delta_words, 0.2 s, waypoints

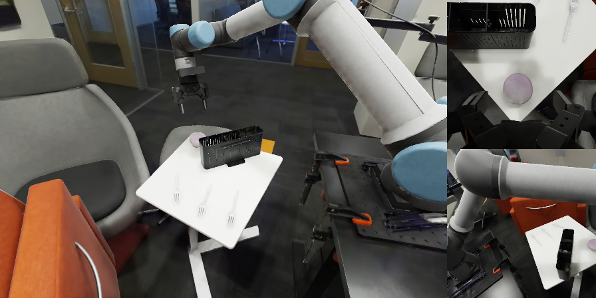R -110 427 813, 16 93 -34, -91 0 -43, 85. Camera 593, 1 61 79, 100 -2 0

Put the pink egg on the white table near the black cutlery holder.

R right 1 up 4 away 3 tipaway 0 open 1
